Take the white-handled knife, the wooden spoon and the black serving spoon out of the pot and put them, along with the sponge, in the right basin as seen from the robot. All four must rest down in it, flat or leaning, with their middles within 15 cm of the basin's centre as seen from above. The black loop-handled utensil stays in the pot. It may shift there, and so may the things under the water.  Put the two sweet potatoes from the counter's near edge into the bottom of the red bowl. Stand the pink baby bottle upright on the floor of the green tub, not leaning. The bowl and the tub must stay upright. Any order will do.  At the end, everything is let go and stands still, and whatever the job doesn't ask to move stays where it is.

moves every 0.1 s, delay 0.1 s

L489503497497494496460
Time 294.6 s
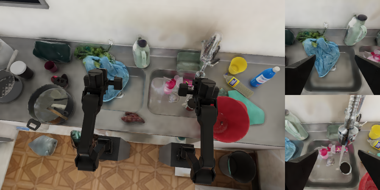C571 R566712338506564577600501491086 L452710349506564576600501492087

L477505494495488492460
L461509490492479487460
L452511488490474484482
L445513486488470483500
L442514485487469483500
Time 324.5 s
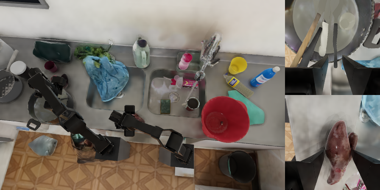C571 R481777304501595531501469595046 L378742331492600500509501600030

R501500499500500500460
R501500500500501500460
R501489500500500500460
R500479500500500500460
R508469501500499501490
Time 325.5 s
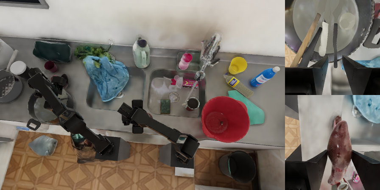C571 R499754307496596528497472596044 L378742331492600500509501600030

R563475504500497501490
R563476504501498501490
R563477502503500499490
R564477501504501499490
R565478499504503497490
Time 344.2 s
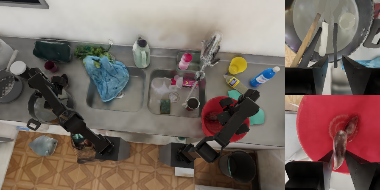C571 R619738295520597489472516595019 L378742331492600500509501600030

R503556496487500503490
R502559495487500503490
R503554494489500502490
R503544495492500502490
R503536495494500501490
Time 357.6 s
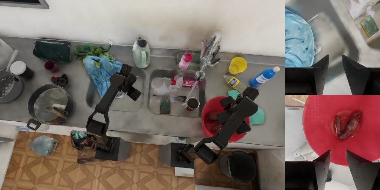C571 R619729294529595491474517595031 L470755344512598516585499447028

L434482484500465501500
L433483483500463501500
L434483483499462500500
L433484483500462499500
L434484482500462499500
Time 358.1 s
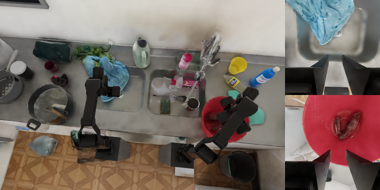C571 R619729294529595491474517595031 L437747336499598519600500508028

L435484482500461499500
L436485482500461498500
L436486483501461497500
L436488482501461496500
L437492482500461496500
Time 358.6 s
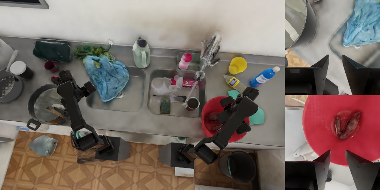C571 R619729294529595491474517595031 L404739328490598515572497570028

L438496482500462495500
L443508485499465494500
L448518487499467494500
L466525492499478496500
L480525496499487498500
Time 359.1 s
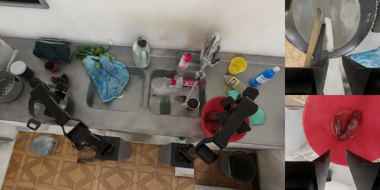C571 R619729294529595491474517595031 L378745321492599507521495598028

L493515500500496499500
L497505499
hold
hold
hold
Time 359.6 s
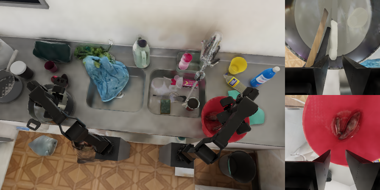C571 R619729294529595491474517595031 L376748321492599507518495598028

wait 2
L498508501499501498505
L497517500499501496505
L496521501499501496500
L496520502499501496500
L498519501499501496500
L500520500499501496500
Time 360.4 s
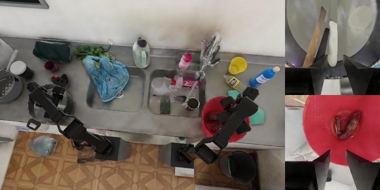C571 R619729294529595491474517595031 L375757321498600506519495598032

L498515500499500498500
L498513501500500498500
L499508500
L499503500
L500501500
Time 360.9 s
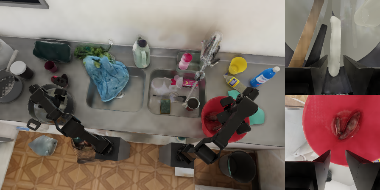C571 R619729294529595491474517595031 L374762321501600505519495598032

hold
L500500500500500500468
L500499500500500500468
L500499501500500500480
L500500501500500500482
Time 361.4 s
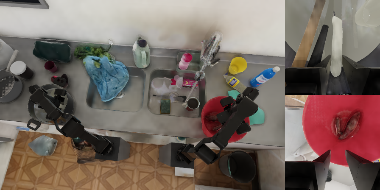C571 R619729294529595491474517595031 L374762321501600505519495598019

L500488500499500501482
L499478499498500503482
L500470500497500504490
L500469498496499504490
L503468500498500506490
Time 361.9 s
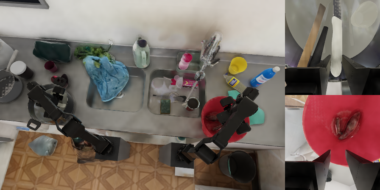C571 R619729294529595491474517595031 L374752321498600501520499598019

L504468499499500507490
L510464498501500511490
L514459496502499515490
L514464497502500514490
L512472497502500512490
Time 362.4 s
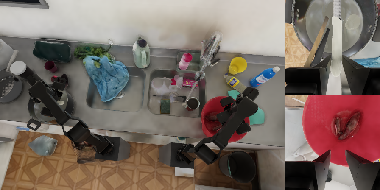C571 R619729294529595491474517595031 L379734321478598503519502598019

L506486498501500506490
L502495498
hold
hold
hold
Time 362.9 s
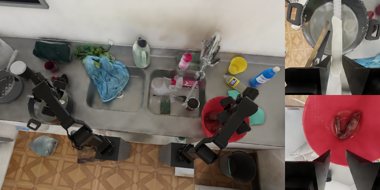C571 R619729294529595491474517595031 L381731320473596504519502598019

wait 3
L511501502500507501490
L523502504501515501490
L540505507501526501490
L550506509501533501490
L558508510500537502490
L560509510500538502490
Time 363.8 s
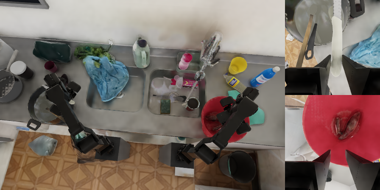C571 R619729294529595491474517595031 L401733323476596517560501580019

L561510511500539502490
L561510511500539502490
L562511511500539501490
L563512511500538501490
L563513512500538502490
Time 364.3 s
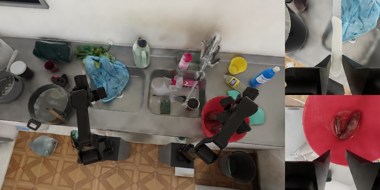C571 R619729294529595491474517595031 L431738328490595529597503525019

L563514512501539502490
L564515513501539502490
L565515514501539502490
L566515517502538502490
L565516519503537502490
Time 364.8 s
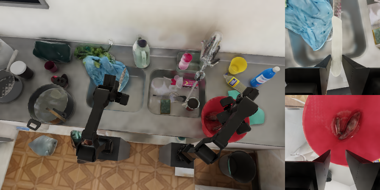C571 R619729294529595491474517595031 L463745334508595532591507459019

L564516524504534502490
L562515527504533501490
L561515529504532501490
L561515530505531500490
L561517531506530500490
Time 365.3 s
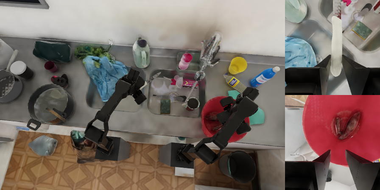C571 R619729294529595491474517595031 L494754348524593529553512416019

L560519531506530500490
L559520531506529500490
L559521530507529500490
L557527529507528500490
L554532529508527499490
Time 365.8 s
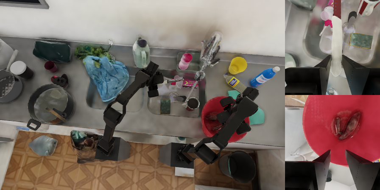C571 R619729294529595491474517595031 L524766363538590523506522403019

L540539523506520499490
L528544517504515500490
L514545509502507503490
L504542504500501505490
L500541501499499506490
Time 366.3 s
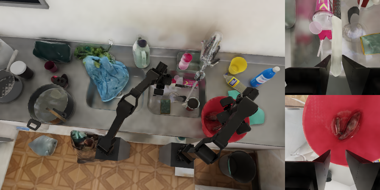C571 R619729294529595491474517595031 L536787370540590519484527405019

L498541501499498507490
L497537501499498508490
L497532502499498508490
L497525502499498508490
L496521501499498508490
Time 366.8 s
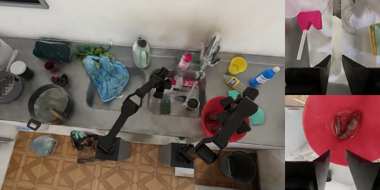C571 R619729294529595491474517595031 L534805371527595518483523404019

L497516500499499505490
L499513501
L501508500
L500504500
L500502499
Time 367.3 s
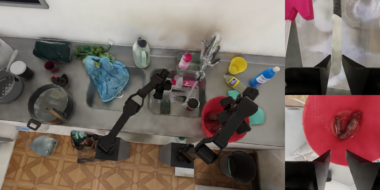C571 R619729294529595491474517595031 L533810371523596518484522404019

hold
hold
L500500500500500500514
L500500500500500500510
L500500500500500500509
hold
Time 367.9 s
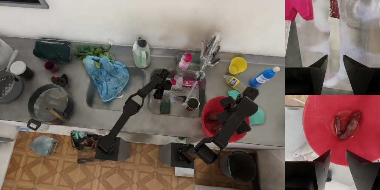C571 R619729294529595491474517595031 L533810371523596518484522404023

L499500499500500500505
L500500500
hold
hold
hold
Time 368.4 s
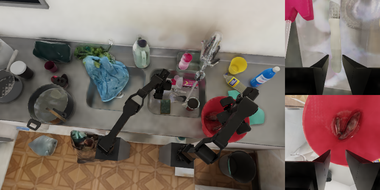C571 R619729294529595491474517595031 L533810371523596518484522404028

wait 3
L500488499
L500475499499500499500
L500464499499500498500
L499460499500500497500
L492455495499496498500
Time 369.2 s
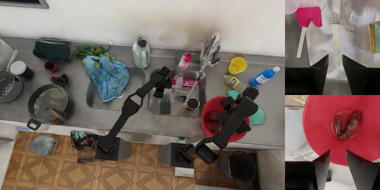C571 R619729294529595491474517595031 L533797371525595517484522404028

L483452491497492499500
L468452484494483498500
L458454478493478497500
L450463474492473497500
L446467472492472498500
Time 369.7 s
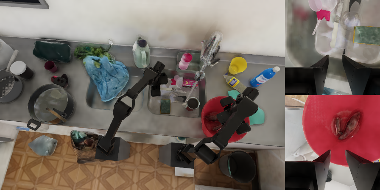C571 R619729294529595491474517595031 L517774362523596516513513402029

L444470472493471498500
L443472471494470497500
L443474471495469497500
L442475470496468498500
L442476470496468498500
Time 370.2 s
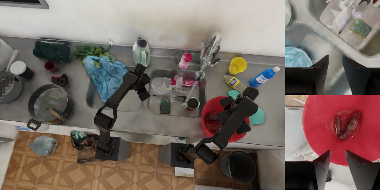C571 R619729294529595491474517595031 L489759348518597518562503422029

L442477469497469498500
L442477469497469499500
L442477469498468499500
L443477468498467499500
L443478468499467499500
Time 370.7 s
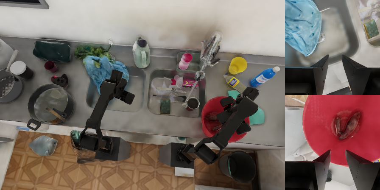C571 R619729294529595491474517595031 L460746333509597522594499467028

L442477467499467500500
L443478467498468500500
L443478467499467500500
L443478467499467500500
L442478466499466500500
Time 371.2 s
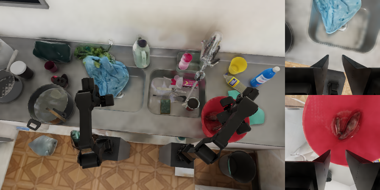C571 R619729294529595491474517595031 L431734316496598522597499524028

L442478466499466500500
L442481466499466500500
L442483466499466500500
L444492469497467498500
L445499471497468498500
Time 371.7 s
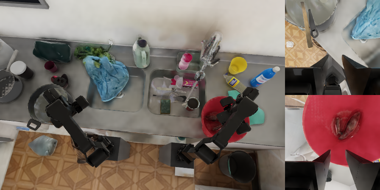C571 R619729294529595491474517595031 L402726300486598514567500574028

L461510481497478498500
L474516489497486498500
L489512497498495498500
L496504498
hold
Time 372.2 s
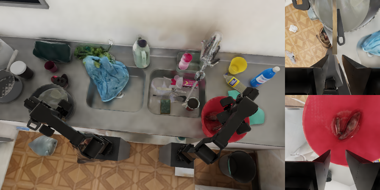C571 R619729294529595491474517595031 L391730295486599506549501587028

hold
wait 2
L499509500498499497500
L499517502496499493500
L499521502496500492500
L498520502497500494500
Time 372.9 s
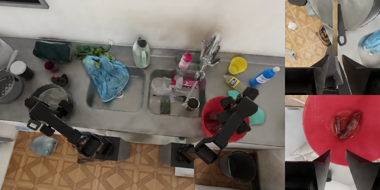C571 R619729294529595491474517595031 L390735295493600502549502587028

L499518501497500496500
L499516501498500497500
L498514501499500497500
L498514501
L499509500
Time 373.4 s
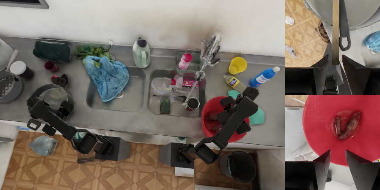C571 R619729294529595491474517595031 L389743296499600499548501587028

L500503500
hold
hold
L500500500500500500472
L500499500500500500472
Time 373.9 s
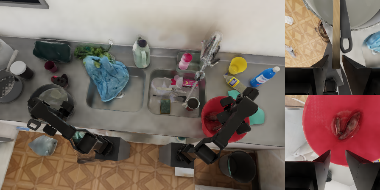C571 R619729294529595491474517595031 L389744296499600499548501587014

L500499500500500500487
L500499500500500500489
L503491499501500503489
L505483497503500505489
L506478496504500507490
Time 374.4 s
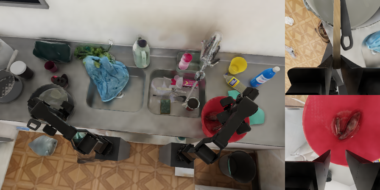C571 R619729294529595491474517595031 L390740296496600501549501587011

L506476496504500509490
L507471496507500513490
L508468496509500516490
L506472497508499516490
L505478497507499513490
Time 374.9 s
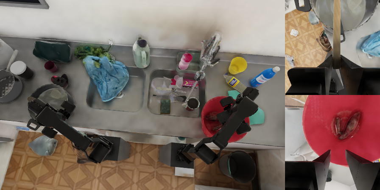C571 R619729294529595491474517595031 L394727294474596513549501587011

L502488498504500506490
L500496499
hold
hold
hold
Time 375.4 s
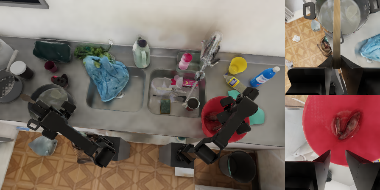C571 R619729294529595491474517595031 L394724293468593516548501588011

L506498510500507502490
L511497520501514504490
L520495534503524506490
L525495542504531508490
L532494547504536509490
L536494547504537510490
